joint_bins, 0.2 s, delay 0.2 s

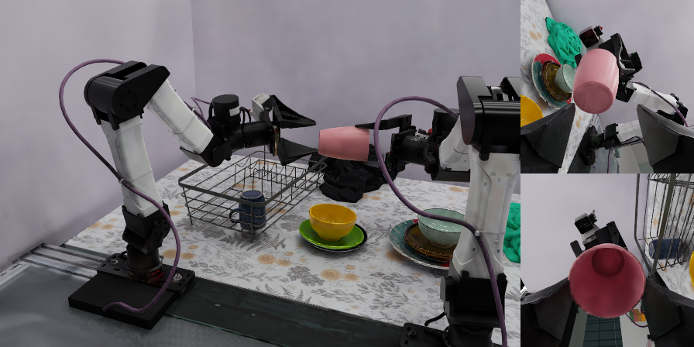R joints 14 93 44 45 -55 92, 332 -56 236, 35 93 -5, -9 -2 -100, 77. L joints -21 81 30 58 37 -74, 300 55 251, 54 -84 11, -35 -11 93, 76. Camera -684 -224 579, 86 35 -38, 37 -93 0

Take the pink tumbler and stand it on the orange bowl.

125 123 142 82 123 85 102 135 119 149 61 136 170 215
